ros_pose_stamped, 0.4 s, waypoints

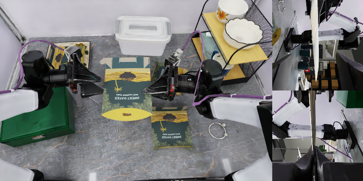R 278 -37 211, 12 99 -1, -1 0 -100, 2. L 300 115 210, 14 -99 -5, -1 -5 100, 67. Camera -2 -8 707, 49 1 -87, 0 -100 -1
right_pose: {position: {x: 0.2782, y: -0.0371, z: 0.2105}, orientation: {x: -0.708, y: 0.047, z: -0.038, w: 0.704}}
right_gripper: {position: 0.0017}
left_pose: {position: {x: 0.3003, y: 0.1152, z: 0.2097}, orientation: {x: 0.723, y: 0.046, z: 0.056, w: 0.688}}
left_gripper: {position: 0.0672}

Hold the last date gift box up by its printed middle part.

right_pose: {position: {x: 0.2779, y: -0.0367, z: 0.2105}, orientation: {x: -0.708, y: 0.047, z: -0.038, w: 0.704}}
right_gripper: {position: 0.0000}
left_pose: {position: {x: 0.2893, y: 0.0987, z: 0.2090}, orientation: {x: 0.710, y: 0.014, z: 0.006, w: 0.704}}
left_gripper: {position: 0.0664}
